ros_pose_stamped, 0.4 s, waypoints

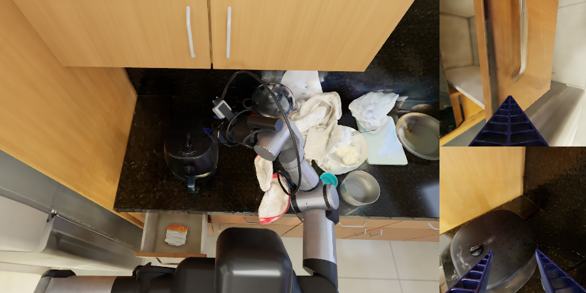R 534 89 345, 49 72 -49, 83 -56 0, 60. L 83 343 -83, 66 -17 -73, -74 0 -67, 0. Camera 57 36 1122, 44 2 -90, 3 -100 -1
right_pose: {position: {x: 0.5336, y: 0.0886, z: 0.3454}, orientation: {x: -0.764, y: -0.403, z: -0.445, w: 0.236}}
right_gripper: {position: 0.0598}
left_pose: {position: {x: 0.0830, y: 0.3433, z: -0.0835}, orientation: {x: -0.636, y: 0.680, z: -0.309, w: 0.196}}
left_gripper: {position: 0.0000}

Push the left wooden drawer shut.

right_pose: {position: {x: 0.5337, y: 0.0885, z: 0.3453}, orientation: {x: -0.764, y: -0.403, z: -0.446, w: 0.236}}
right_gripper: {position: 0.0602}
left_pose: {position: {x: 0.0992, y: 0.3441, z: -0.0953}, orientation: {x: -0.634, y: 0.680, z: -0.310, w: 0.198}}
left_gripper: {position: 0.0004}
